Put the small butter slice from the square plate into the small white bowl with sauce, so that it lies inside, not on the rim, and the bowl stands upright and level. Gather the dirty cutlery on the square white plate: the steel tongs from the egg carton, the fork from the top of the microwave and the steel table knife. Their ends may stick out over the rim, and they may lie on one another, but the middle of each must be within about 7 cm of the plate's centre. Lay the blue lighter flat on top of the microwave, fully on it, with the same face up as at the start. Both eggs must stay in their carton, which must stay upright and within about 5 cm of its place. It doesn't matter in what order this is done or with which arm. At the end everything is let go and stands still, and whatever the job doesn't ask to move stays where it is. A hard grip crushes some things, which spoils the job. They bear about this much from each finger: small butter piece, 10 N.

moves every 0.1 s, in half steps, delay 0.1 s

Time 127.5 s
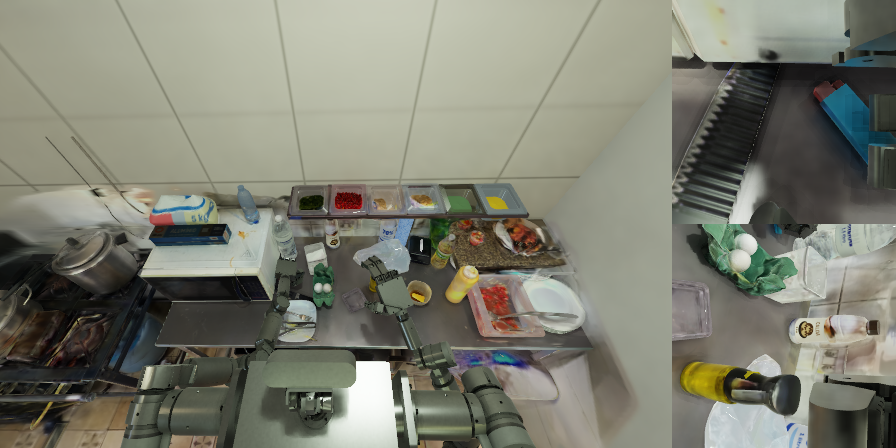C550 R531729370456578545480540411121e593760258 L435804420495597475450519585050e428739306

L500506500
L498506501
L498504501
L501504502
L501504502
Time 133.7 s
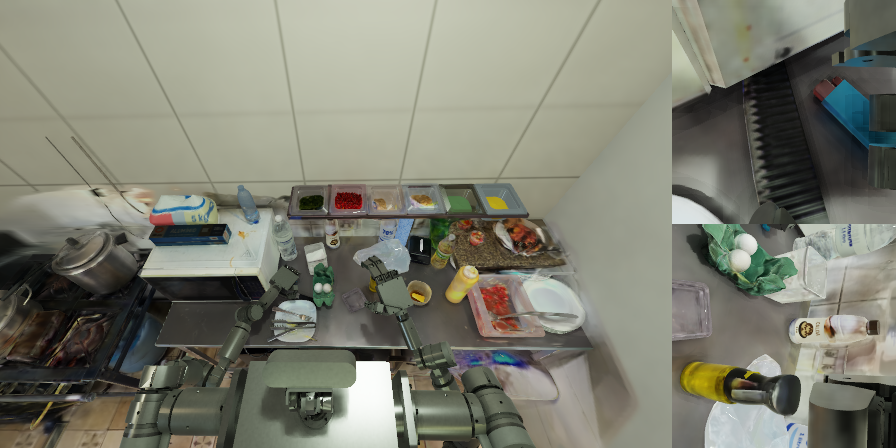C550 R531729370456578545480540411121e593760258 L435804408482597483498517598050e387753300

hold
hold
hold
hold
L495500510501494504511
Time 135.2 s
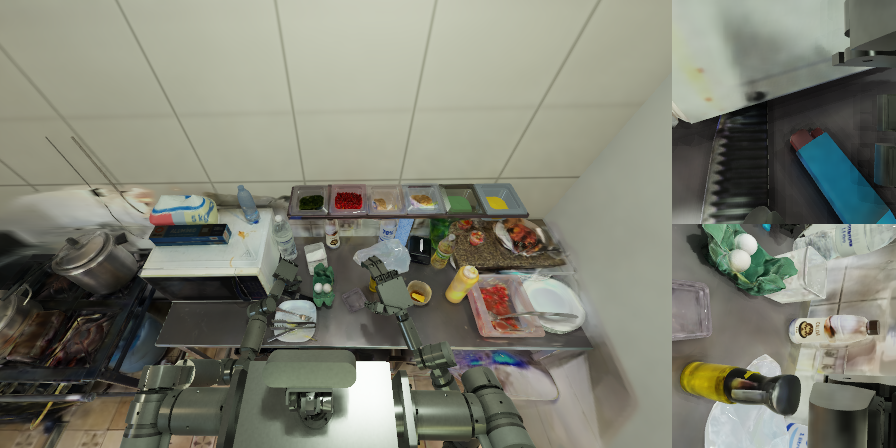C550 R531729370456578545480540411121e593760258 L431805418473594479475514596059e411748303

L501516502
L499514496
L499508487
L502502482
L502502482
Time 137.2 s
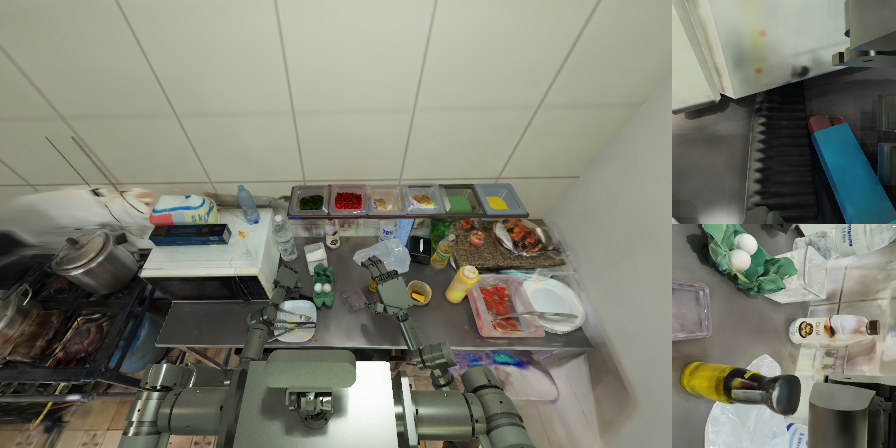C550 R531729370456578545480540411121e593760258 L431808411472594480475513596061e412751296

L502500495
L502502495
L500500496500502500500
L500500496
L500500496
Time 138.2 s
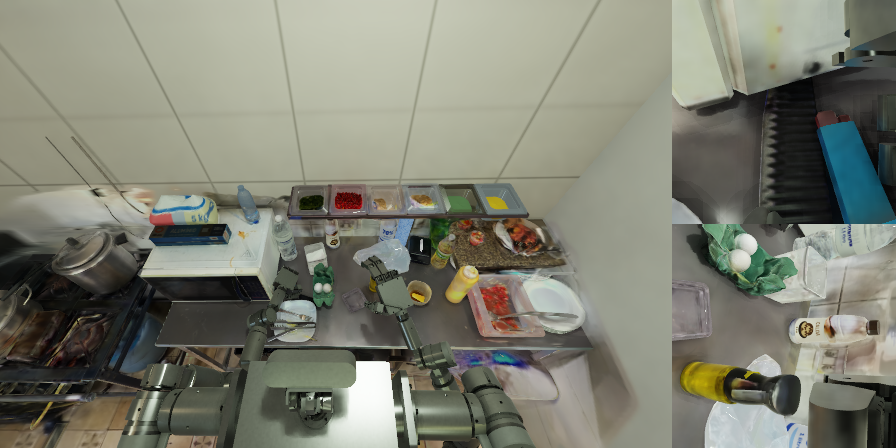C550 R531729370456578545480540411121e593760258 L432808409472594480476513596061e412752293

hold
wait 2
L500500496
L502500493
L499496492
L498490494
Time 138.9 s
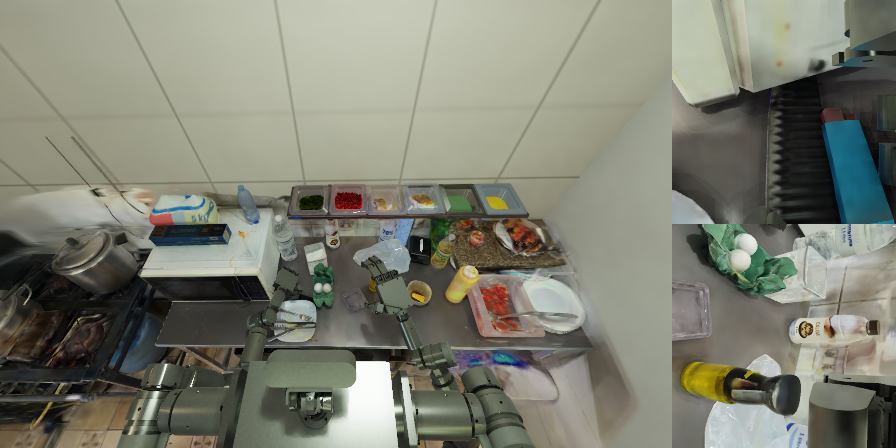C550 R531729370456578545480540411121e593760258 L432808407471594480476513596061e413752292

L499490492
L497488493
L496488491
L496488489
L498492488
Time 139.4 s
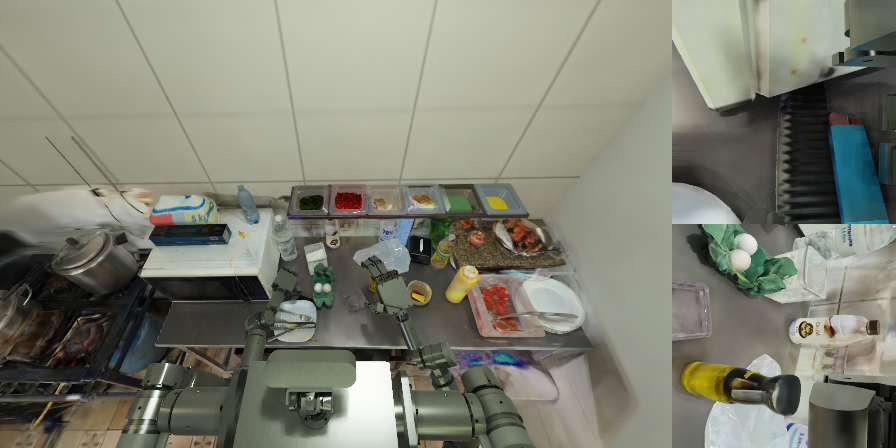C550 R531729370456578545480540411121e593760258 L431805405472594480477514596061e414753289

L496494491
L498496494
hold
hold
hold
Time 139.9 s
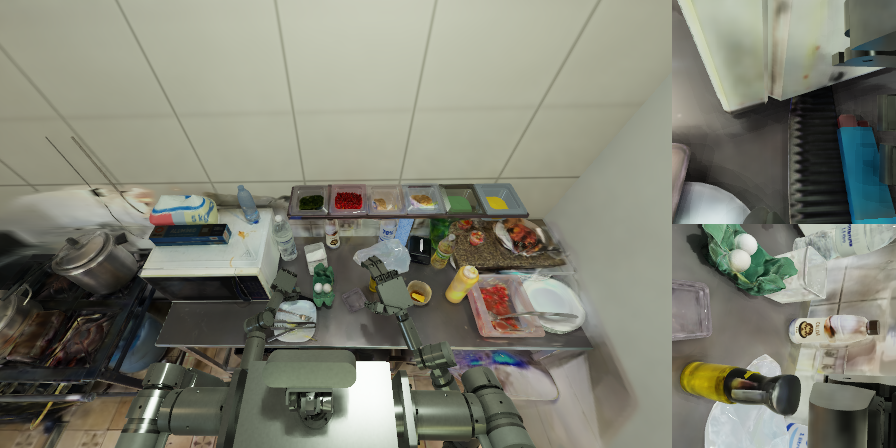C550 R531729370456578545480540411121e593760258 L431804403472594480477514596061e415753287

hold
L500502506503502503500
L499504515507504506500
L500504517507502506500
L499502515507502506500
L500502511506502504500
L499504509
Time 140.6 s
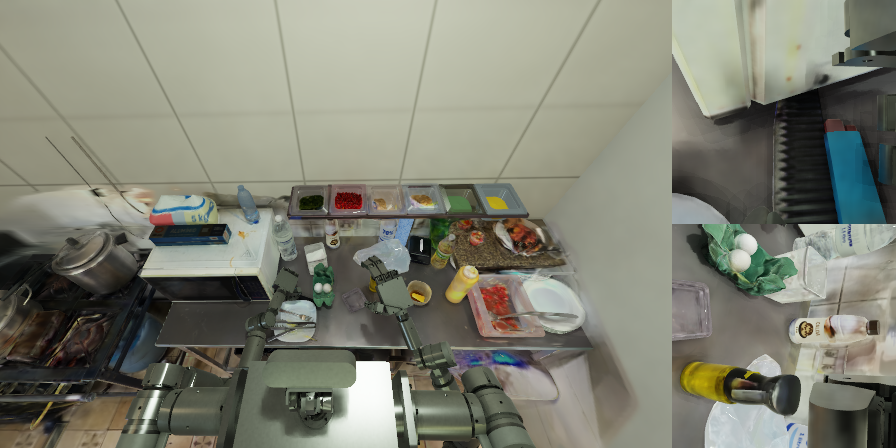C550 R531729370456578545480540411121e593760258 L431805406467593485478508597061e412754289

L500508506
L502506506
L502506506
L502506506
L501506502
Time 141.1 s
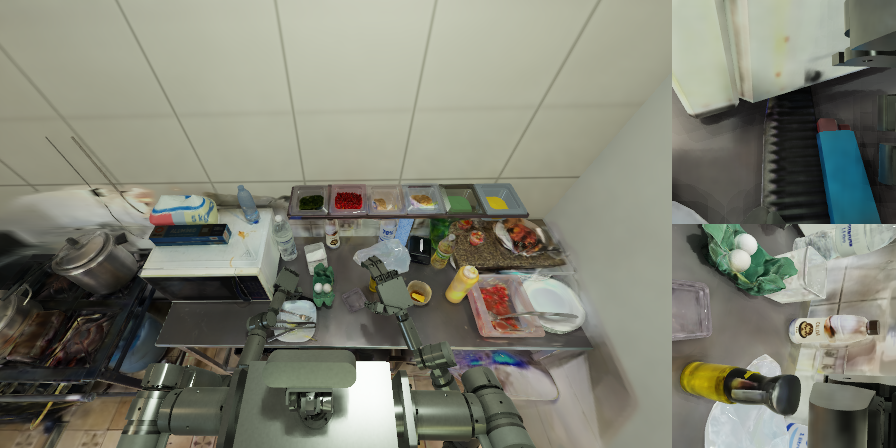C550 R531729370456578545480540411121e593760258 L431807408466593485478507597061e410753291

L500506500
L500506500
L500504500
L498504501
L500504500
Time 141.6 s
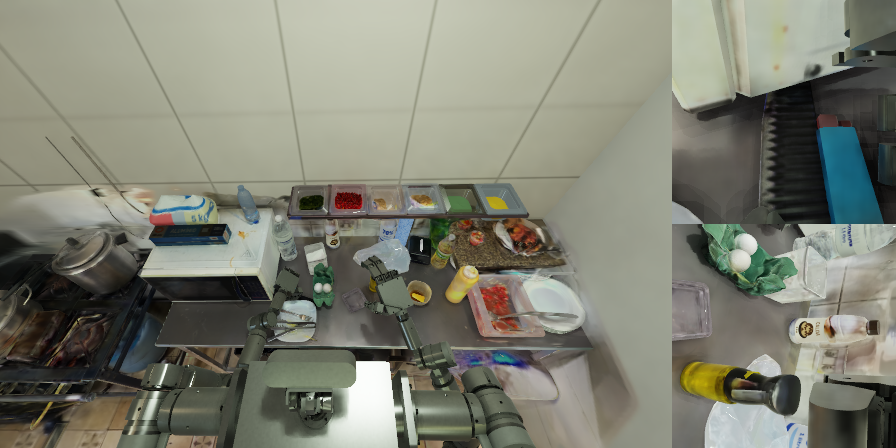C550 R531729370456578545480540411121e593760258 L431808408466593486478507597061e409753292

L499504498
hold
L499500496
L498502494
L499502496
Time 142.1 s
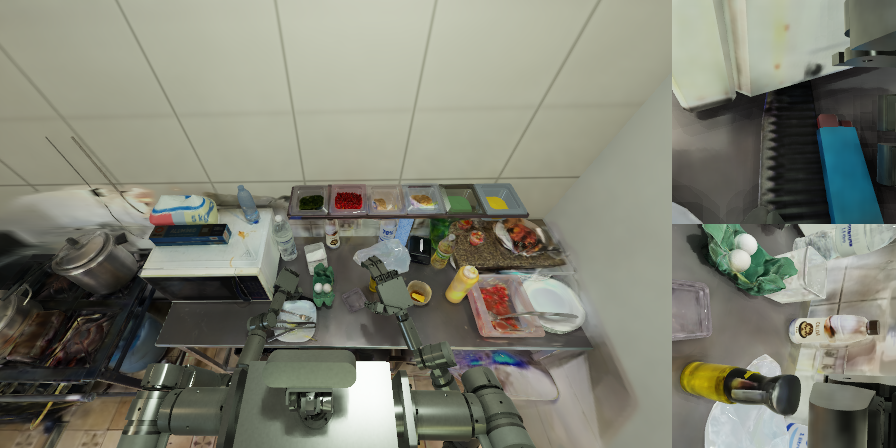C550 R531729370456578545480540411121e593760258 L431808408467593486478507597060e409754292

hold
L499500496
L498500494
L498502494
hold
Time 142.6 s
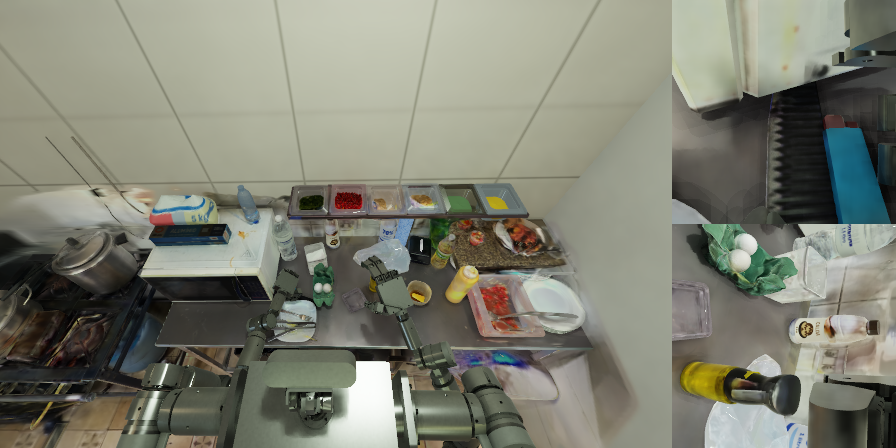C550 R531729370456578545480540411121e593760258 L431808407467593486478506597061e408754291

hold
hold
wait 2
L501500502499500498488
L500502506501500497488
L500502506502502499506
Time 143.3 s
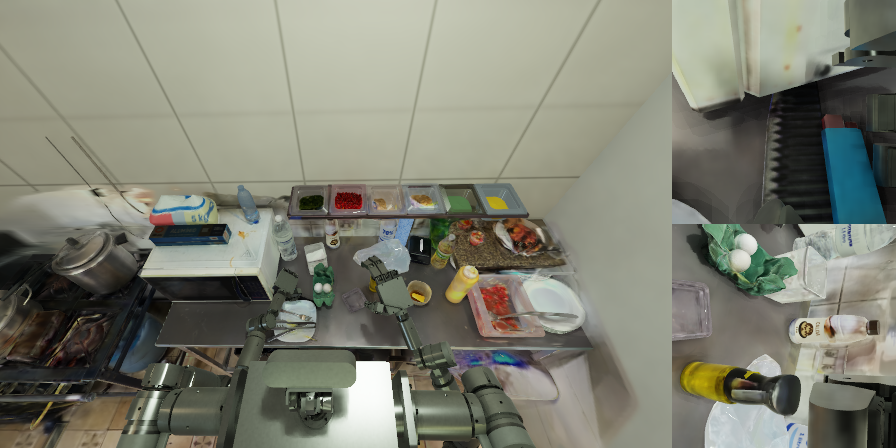C550 R531729370456578545480540411121e593760258 L431809407467593486478507597047e408754291

L500500506
L500500504
L500500504501500497500
L500500504
L498502505
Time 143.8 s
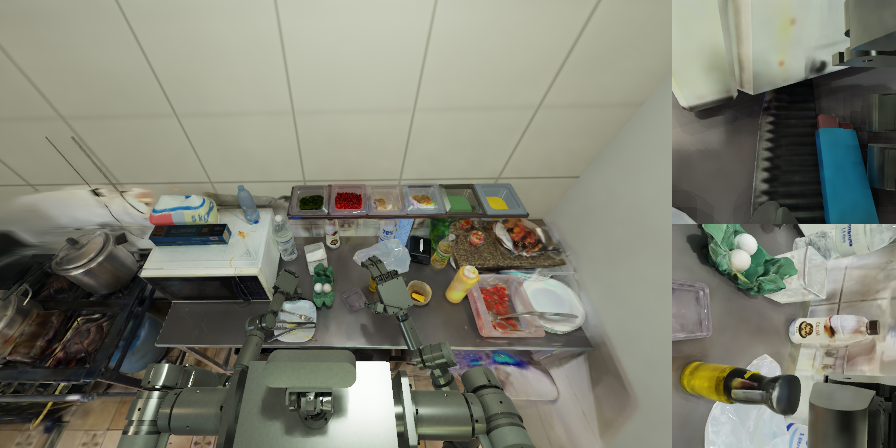C550 R531729370456578545480540411121e593760258 L431810408468594487479506598048e405754292

L500502506501502497500
L500500506
L498500505
L498500501
L497500499
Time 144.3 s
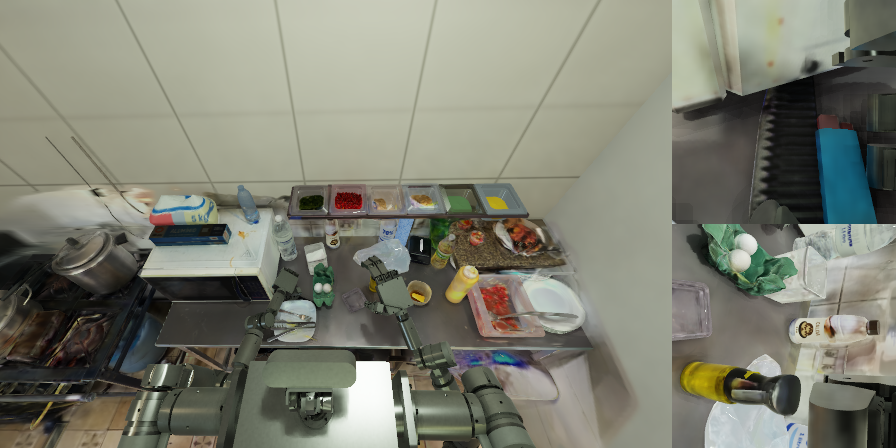C550 R531729370456578545480540411121e593760258 L431810409469594488480506598047e403754294

L499502498
L499500496
L499500496
hold
hold
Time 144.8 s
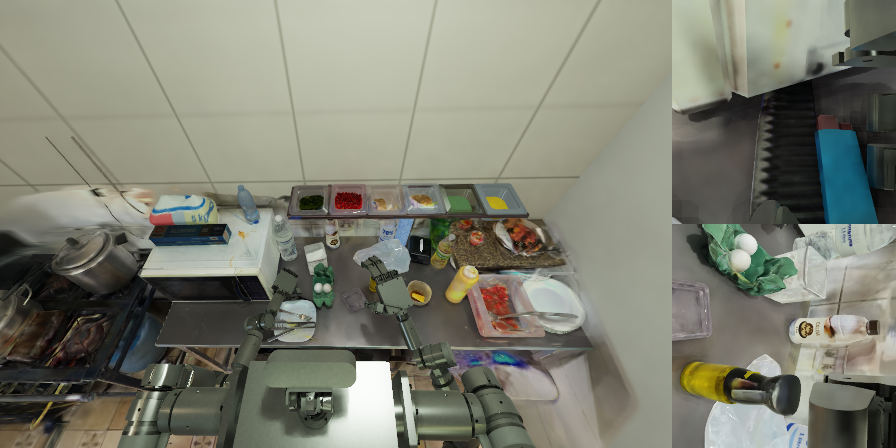C550 R531729370456578545480540411121e593760258 L430810408469594488480506598047e402755293

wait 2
L499498498
L499496498
L499496496
L499494496
L499492496
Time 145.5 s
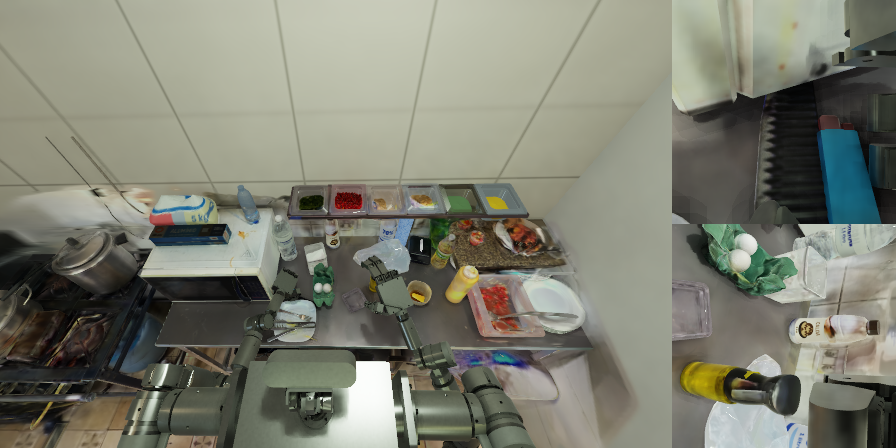C550 R531729370456578545480540411121e593760258 L430809408469594488480506598048e403755292

L498490494
L500490494
L498490494
L499494496
hold
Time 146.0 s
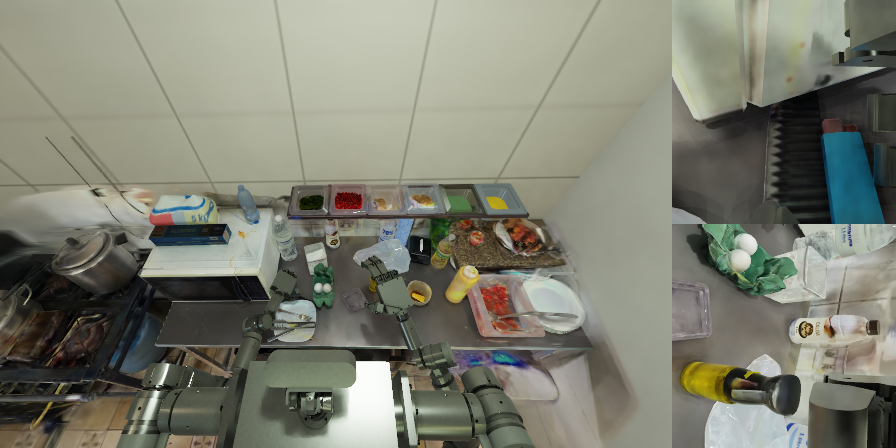C550 R531729370456578545480540411121e593760258 L430807407469594488480506598050e404755290

hold
hold
L499496498
L499492496
L498494494
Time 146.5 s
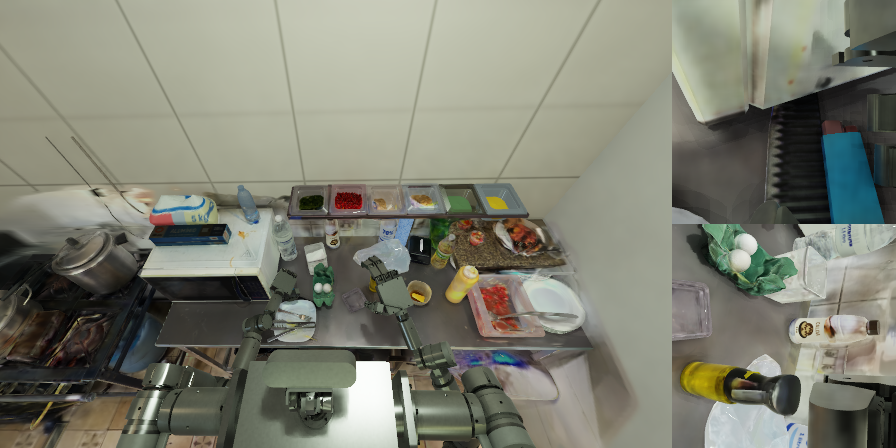C550 R531729370456578545480540411121e593760258 L429806406469594488480506598050e404755289

L498494494
L498492494
L500494494
L499496492
L497494493
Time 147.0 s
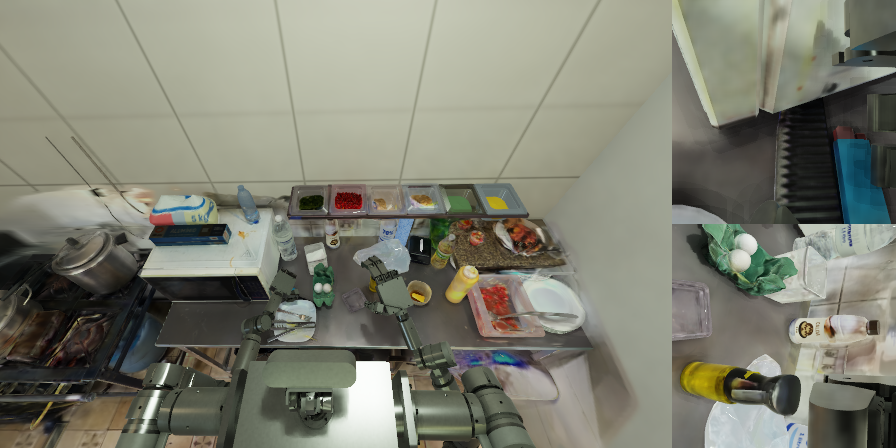C550 R531729370456578545480540411121e593760258 L429805404469594488480506598049e405756287

L498496494
hold
hold
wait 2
L504504511
L509506522502500499500
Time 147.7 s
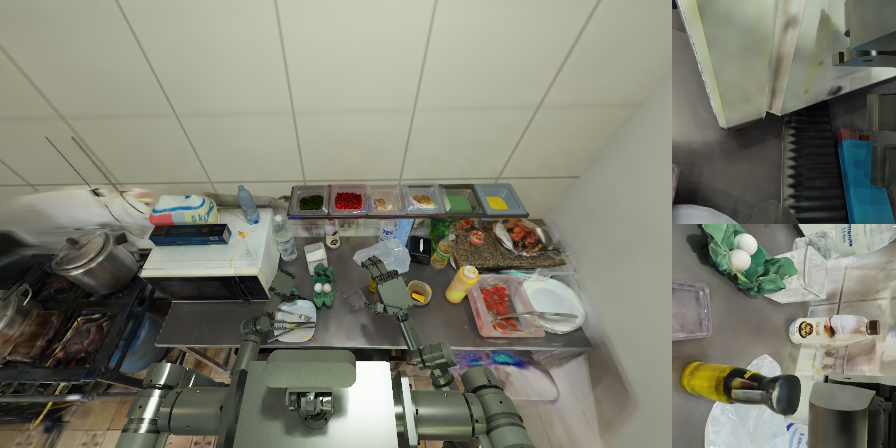C550 R531729370456578545480540411121e593760258 L429805404469594488480506598049e405756286

L509508524
L510504526
L508504521
L506508515
L504514511
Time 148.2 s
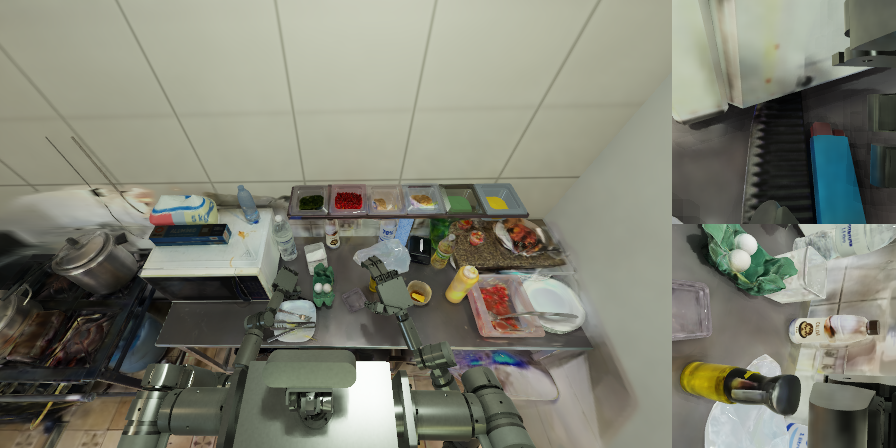C550 R531729370456578545480540411121e593760258 L431807409469594488480506598049e405754293

L502514510
L500514504
L497514499
L499508498
L498504494
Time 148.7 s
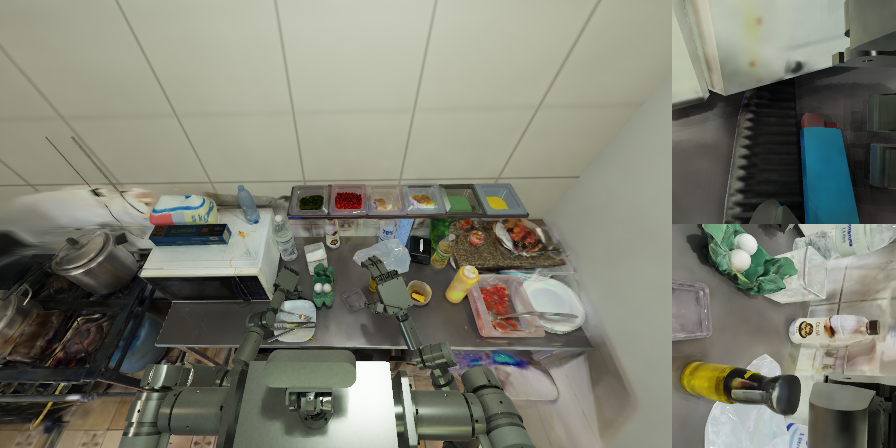C550 R531729370456578545480540411121e593760258 L432809411470595489480505598048e402753296

L496502489
L497502493
L498502494
L497502493
L498502494
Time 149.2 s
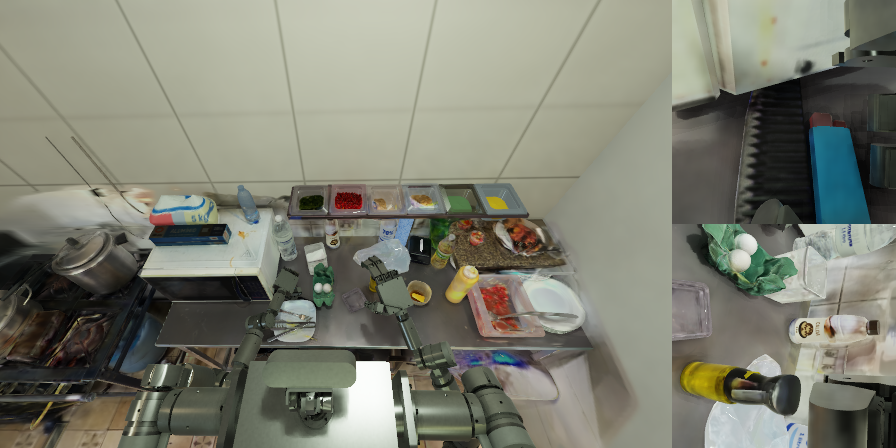C550 R531729370456578545480540411121e593760258 L431809410469595490480504598047e402754294

L499500496
L500498496
L500494496
L498492494
L498492494
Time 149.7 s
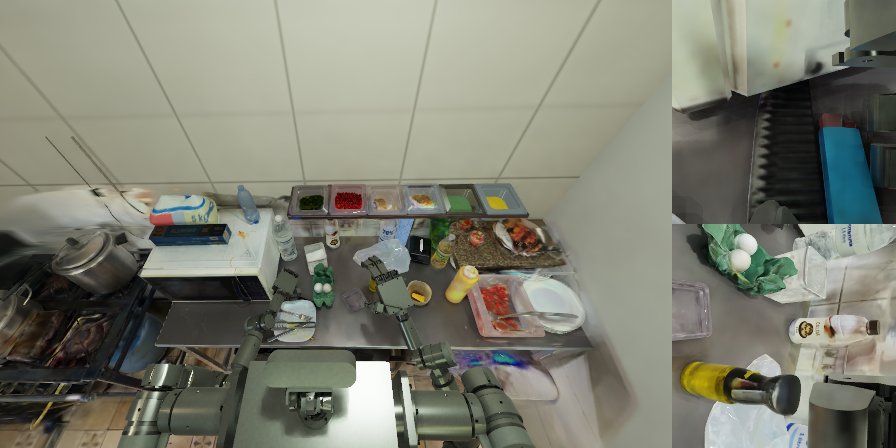C550 R531729370456578545480540411121e593760258 L431809408469595489480505598049e402755293

L498492494
L499490492
L497492493502500499495
L498494494502500499495
L499498498
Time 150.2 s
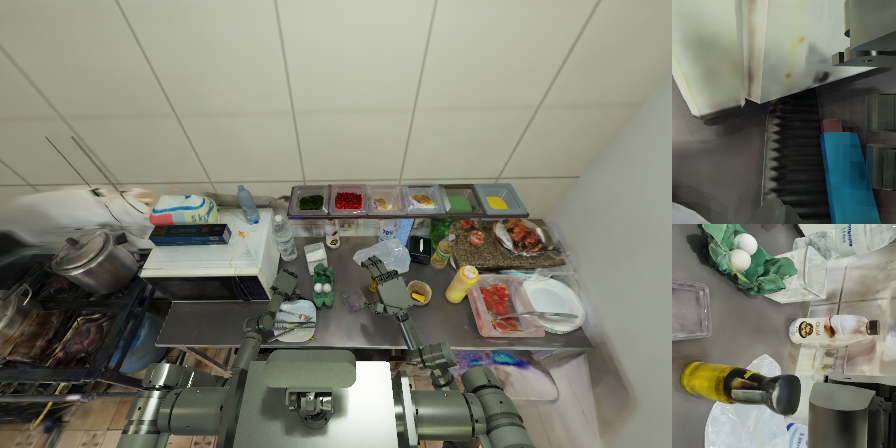C550 R531729370456578545480540411121e593760258 L430807406469595489480505598044e403755290

hold
hold
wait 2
L502500506
L504502511
L503502514
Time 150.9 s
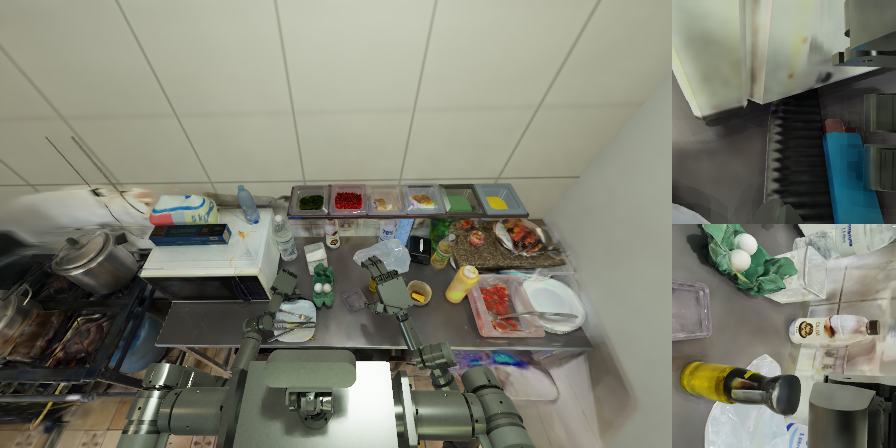C550 R531729370456578545480540411121e593760258 L430807407469594489480505598043e403755290

L502500512
L503500507
L502504506
L502506506
L501506504
